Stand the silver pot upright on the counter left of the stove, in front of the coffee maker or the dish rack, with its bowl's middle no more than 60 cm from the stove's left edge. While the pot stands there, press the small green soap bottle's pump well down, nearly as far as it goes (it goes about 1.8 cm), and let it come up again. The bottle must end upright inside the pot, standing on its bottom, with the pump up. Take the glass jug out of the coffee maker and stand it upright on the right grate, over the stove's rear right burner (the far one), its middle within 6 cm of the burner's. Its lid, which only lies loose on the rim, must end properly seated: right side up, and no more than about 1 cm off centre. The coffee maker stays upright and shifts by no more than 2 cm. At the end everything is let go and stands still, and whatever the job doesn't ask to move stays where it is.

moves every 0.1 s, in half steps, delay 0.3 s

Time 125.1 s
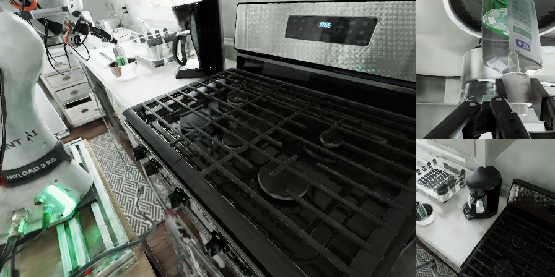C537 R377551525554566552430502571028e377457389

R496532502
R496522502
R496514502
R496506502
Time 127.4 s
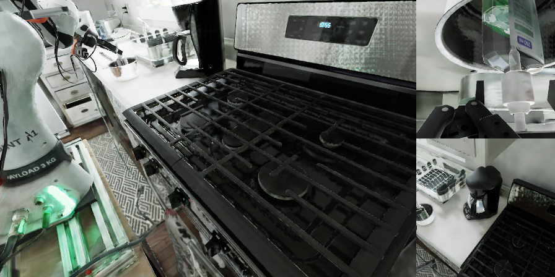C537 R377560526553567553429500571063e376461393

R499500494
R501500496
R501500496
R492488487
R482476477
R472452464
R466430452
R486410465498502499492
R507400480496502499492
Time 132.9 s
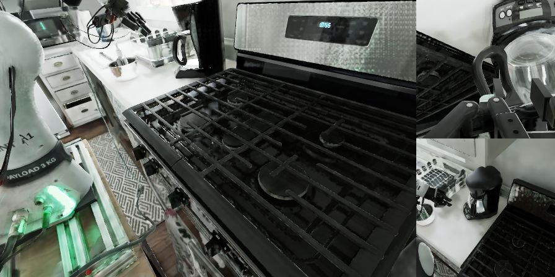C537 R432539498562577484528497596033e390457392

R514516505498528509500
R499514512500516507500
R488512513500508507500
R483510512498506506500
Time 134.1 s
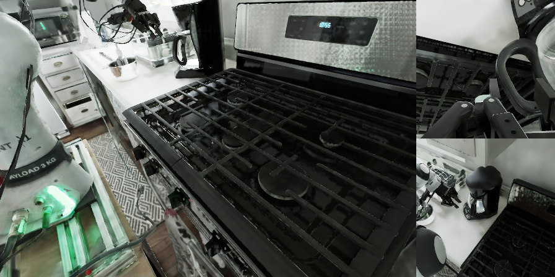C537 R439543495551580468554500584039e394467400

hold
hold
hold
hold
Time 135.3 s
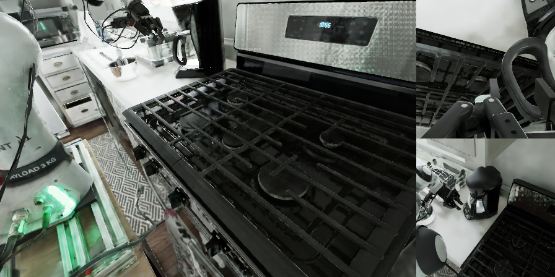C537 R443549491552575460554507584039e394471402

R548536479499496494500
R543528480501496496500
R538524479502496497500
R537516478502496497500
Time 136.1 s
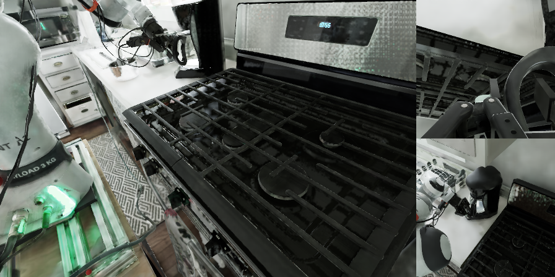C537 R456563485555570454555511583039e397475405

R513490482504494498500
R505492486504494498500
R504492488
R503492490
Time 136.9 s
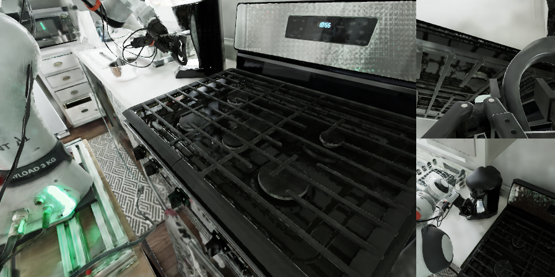C537 R460562483556571457553509584039e398471403

R499510492500502500476
R500506500501502498483
R502498504501502498484
R505496504501502498484
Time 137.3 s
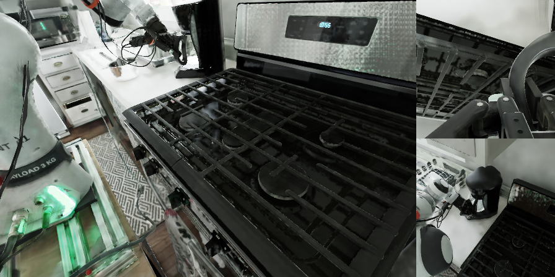C537 R459562481556571457552510585017e398469401

R505496504501502498484
R502496504
R502496504
R501496506
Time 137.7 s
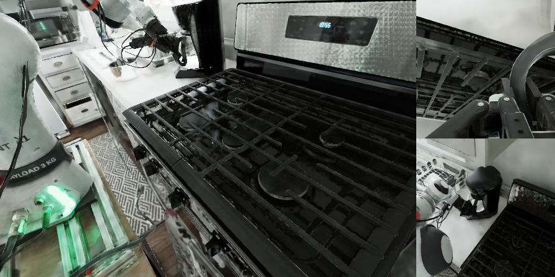C537 R459562481557570457553509584017e398469401

R501496506
R501492506
R501490506
R499490504
R500490503
R500490503
R500490503
R500490503
R500490503
R500490503
R500490503
R500492503493500502490
R500494503488500506490
R502496504489500504490
R502504507494500505490
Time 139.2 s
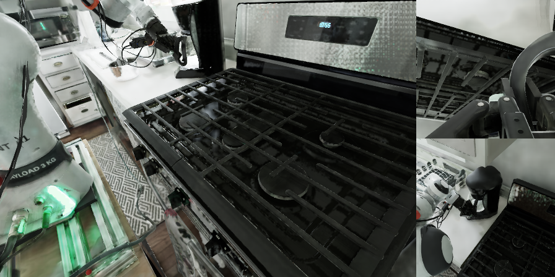C537 R459562481556570457553509584017e398469401

R501508508
R500510507
R498510506
R498512506
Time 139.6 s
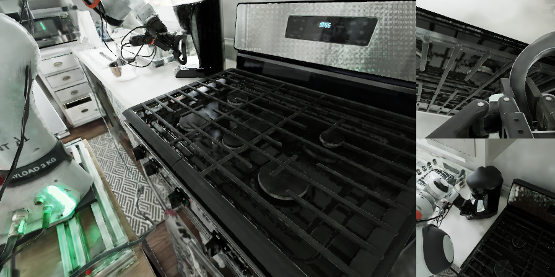C537 R460560481556569454554512584017e399470402

R499512504
R500512503
R501510498
R501508496
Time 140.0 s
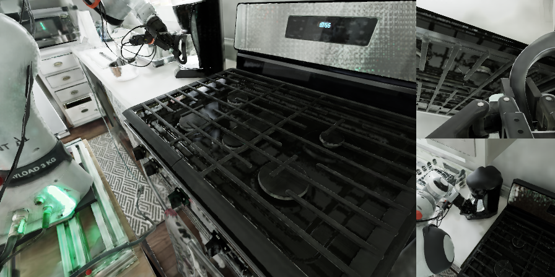C537 R460560482555570454553513584017e399471403

R501506496
R500502497
hold
R500502497
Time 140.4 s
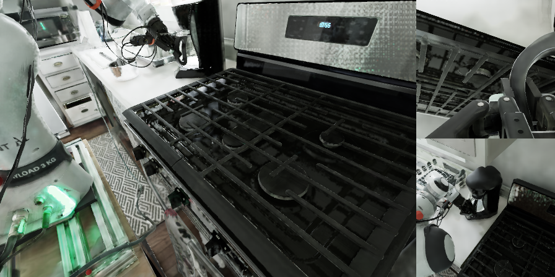C537 R460561482555570454553514584017e399472403

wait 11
R486500485500490500490
R476500472500480500490
R458498453500468500490
R436494435500458500490
R414492418500462503490
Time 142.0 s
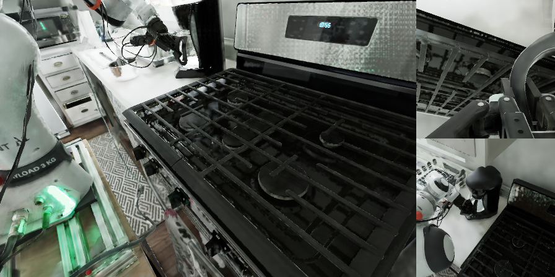C537 R460561481556569455551514585017e398470402

R394490401501468506490
R375492384501484506490
R366496372502496507490
R365498367504514505490
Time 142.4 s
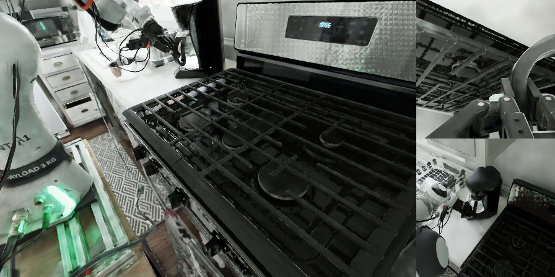C537 R457560477565568464536514592017e395461395

R378496369505526504490
R402488364503540502490
R423480362504546501490
R484464368507546498490
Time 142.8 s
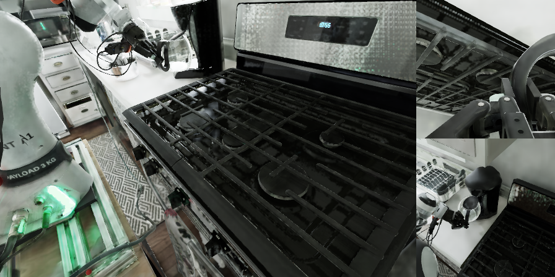C537 R439561461562569462539516591017e391451385

R535450374508544496490
R588440389510536497490
R623436402508530499490
R639438411508526499490
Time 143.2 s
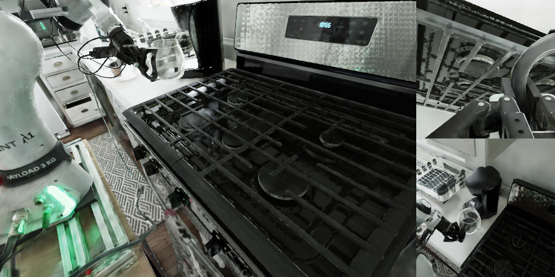C537 R432560442552568448558518580017e392446379

R644440421508520499490
R643446422507512498490
R640452423505510496490
R635460416506506495490
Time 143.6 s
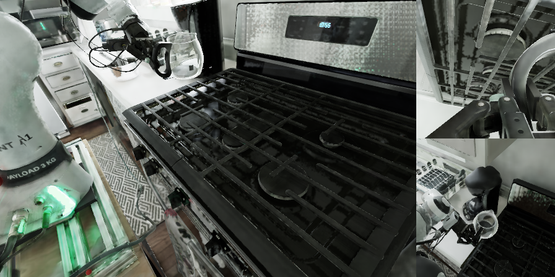C537 R452553428541569440571517569017e399441372

R633468412508504496490
R628476406508502496490
R626482399507502498490
R617490393507500498490
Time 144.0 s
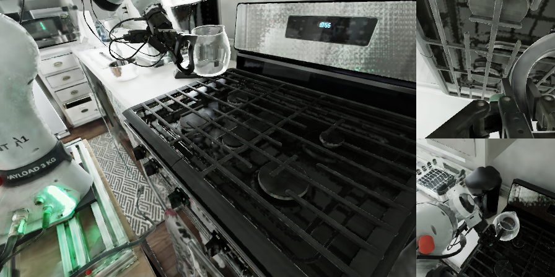C537 R475548415536568437576517562017e405438366

R614496388505500496490
R608502386506498495490
R605506383506496495490
R602506384507496498490
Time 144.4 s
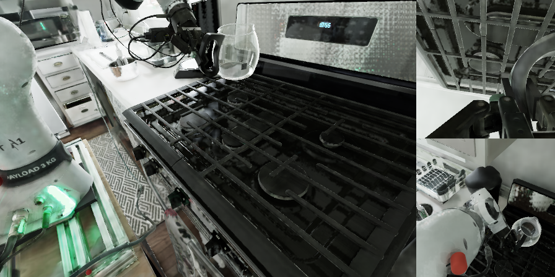C537 R494548398533568435580517558017e410437361

R600506383507496498490
R601506386507496498490
R602508387505496496490
R605510389505496496490
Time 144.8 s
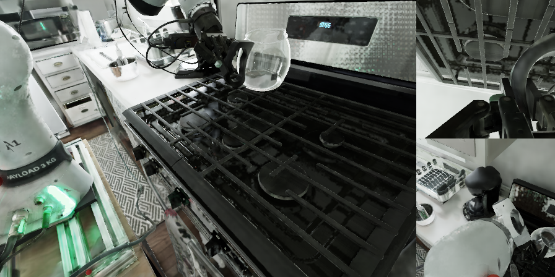C537 R511551378531568434581517556017e415436357

R610512390504496495490
R610516393502496494490
R613516395501496496490
R609512411499494494490
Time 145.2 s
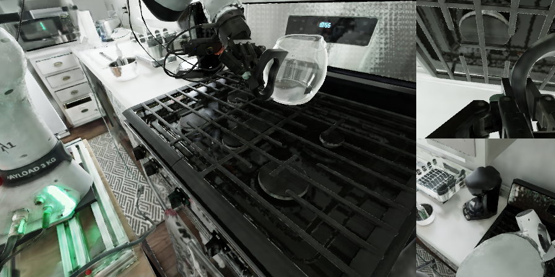C537 R525553358529570435582516554017e420437355

R606510425499494494490
R582524457498494493490
R562538481498494496490
R540544503498492496490
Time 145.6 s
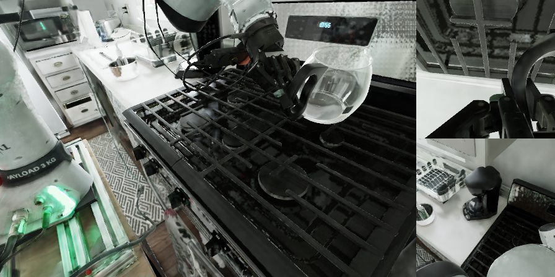C537 R538556340528571435583515553017e426440356

R531542516500492497490
R524536521501494496490
R523530520504496495490
R518520519504498495490
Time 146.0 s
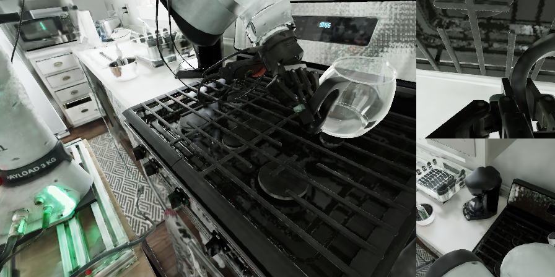C537 R543562335529570434583517554017e432443359

R512520517505498496490
R510518517505498496490
R508518516505498496490
R508518516505498496490
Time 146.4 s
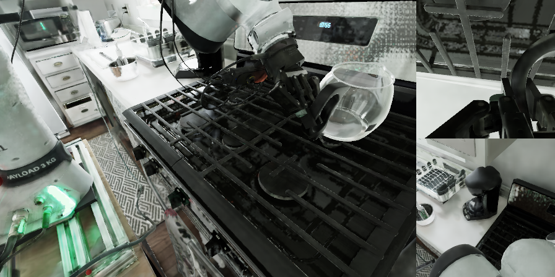C537 R545564336530569434583516554017e433445362

R508518516505498496490
R506516515
R504514511
R502510507
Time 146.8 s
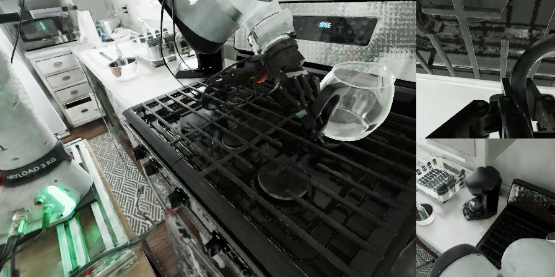C537 R545564336530569434583514554017e434446362

R500508503
R499508502
R497508500
R497506500
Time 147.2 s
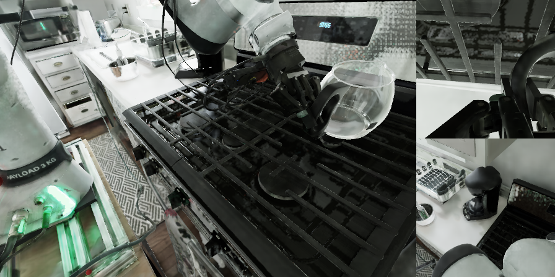C537 R546565337531570435583513554017e434446362

R497506500
R497506500499498502522
R497506500499498502522
R497506500499498502521
R495500494498500503512
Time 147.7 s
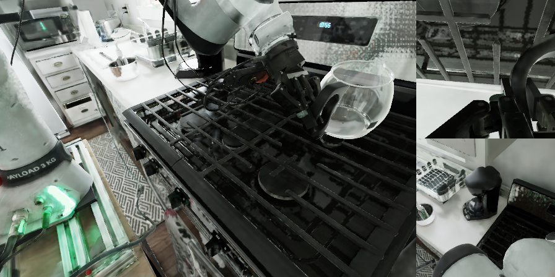C537 R546565338532570436583513555017e434446362

R497494490
R498490493
R498490493
R496490495
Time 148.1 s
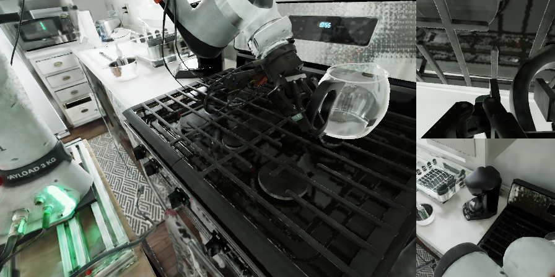C537 R546567338532570436582514556039e435447363

R496492495
R495492496
R497492498
R496492499
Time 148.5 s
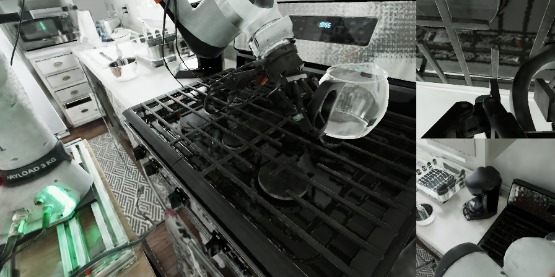C537 R546567338532570436582514556039e435447363

R489478514
R484466528
R476446549503498500500
R468434566506494499500
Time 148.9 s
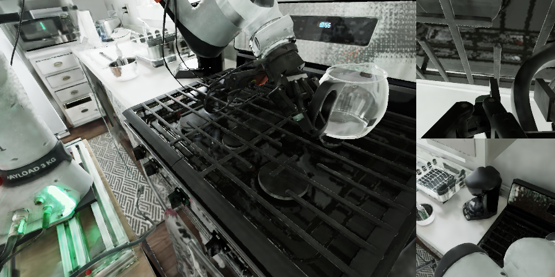C537 R546566337531569435582515555039e434446362

R462418574513486500516
R455408576519478502516
R450394573529466504535
R446382569535456506526
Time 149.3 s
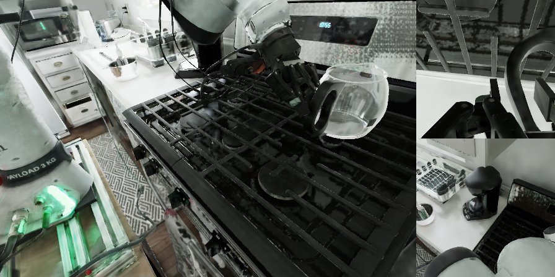C537 R545557345533570436581513557041e429442357

R447394558534458505534
R450412550532462504527
R460452537522474501518
R470484527513482500509
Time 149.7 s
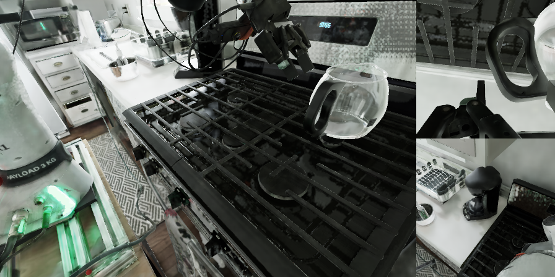C537 R541539355541578452570507571070e419435344

R482508521507490498500
R490518520504492498500
R497518518502494497500
R499514514
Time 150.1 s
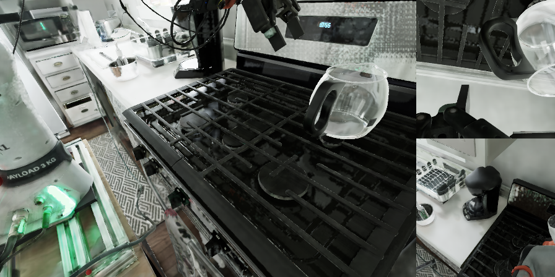C537 R536531357544582463563501577088e411431330

R500510510
R501506506
R502502504
hold
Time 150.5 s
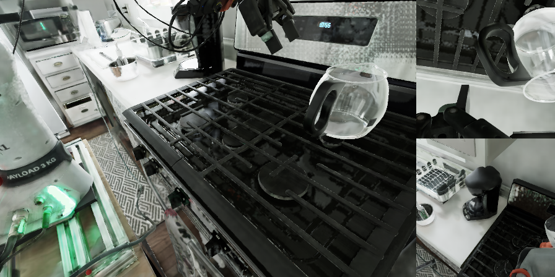C537 R536533359545582465561501580088e411431330

hold
hold
hold
hold
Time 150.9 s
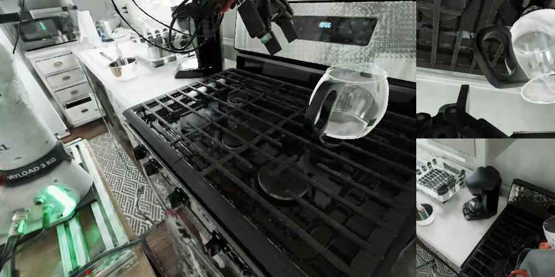C537 R536533359546582465561500579088e411431330

R486502522499498502500
R471504546499496502500
R446506582499492502500
R424508608499490502500
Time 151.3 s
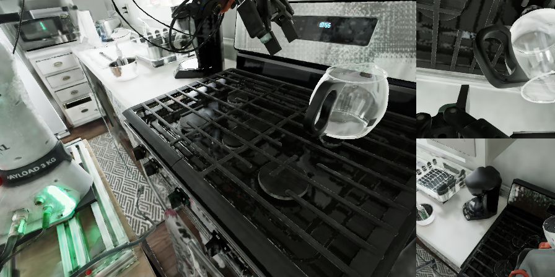C537 R536533360546582465561499579088e411431330

R407506625499488502500
R396504629499486502500
R393502630499486502500
R394502625499488504500
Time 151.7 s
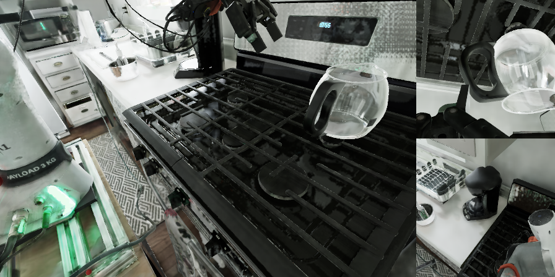C537 R528535376548581468556499583088e410431332

R392502624499488504500
R392504624499488504500
R394508625499488504500
R395512627498488506500
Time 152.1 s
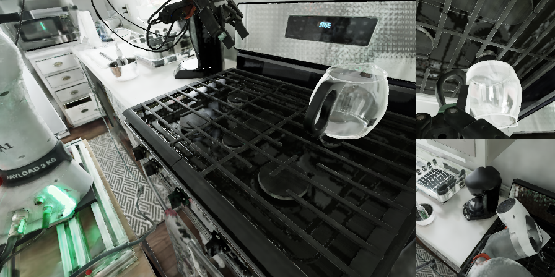C537 R513536398552581473548499588088e408431335

R398514626496486505492
R403514630495486504492
R402514631495486504475
R401516633495484504481
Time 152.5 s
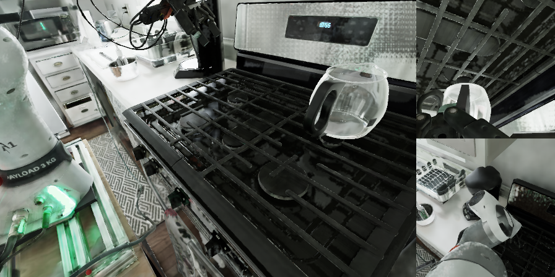C537 R495538419554581480538497592086e406431340

R399518632495484504465
R399518632495482504475
R398520633495482504465
R398520633493480502475
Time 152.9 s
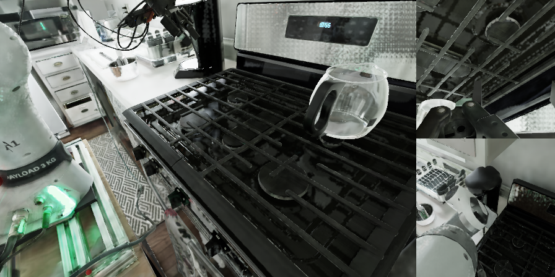C537 R479540439556582486527497596057e405432348

R405516641493480502464
R411516646493478502474
R422510654493476502482
R432508661493472502491
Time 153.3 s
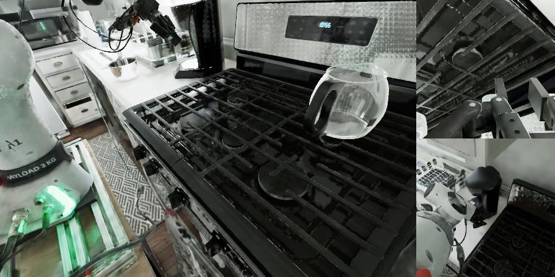C537 R462543459558581494514498599019e403435359

R444504668493470502500
R454500675490466503500
R465498671490466503500
R472498664490468503500
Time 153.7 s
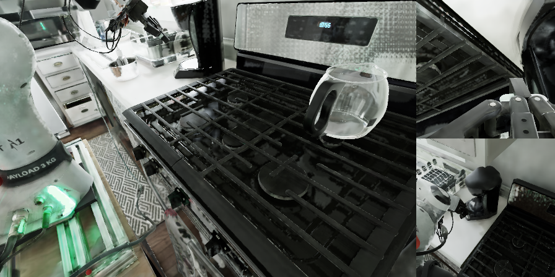C537 R449544481558581503499496600001e402441371

R479500634493474502500
R484502608493480502500
R491502568492488504500
R494500541492492504500
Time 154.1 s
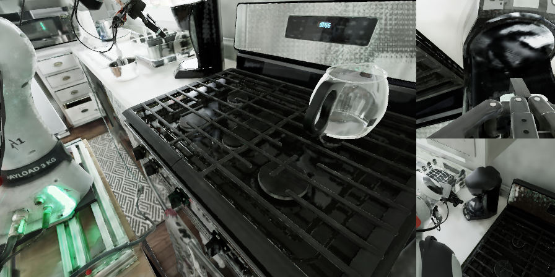C537 R444543504558581512483497598001e402448382

R496498522492496504500
R497496510492498504500
R496496505492498504500
R496496502492498504500
